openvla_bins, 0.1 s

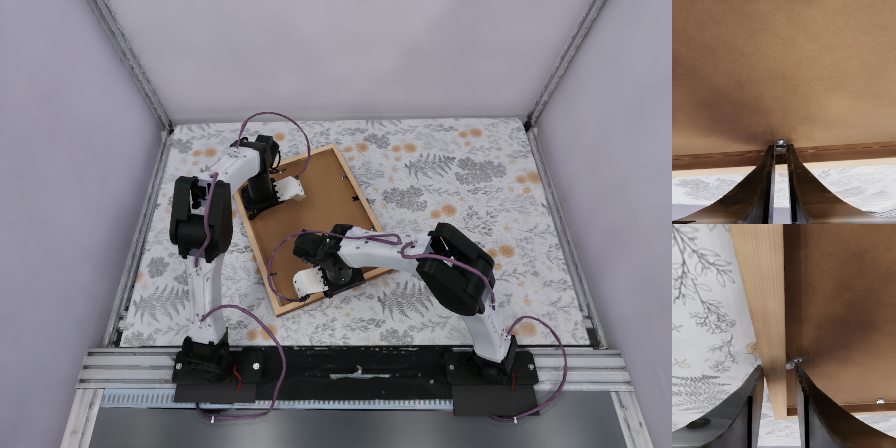R 45 137 997, 6 43 90, -37 -83 42, 24. L -226 -27 1096, -3 51 86, 31 82 -47, 7. Camera 959, -2 -49 -87

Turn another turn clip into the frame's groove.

122 133 125 128 130 132 0 127 129 128 128 130 132 0
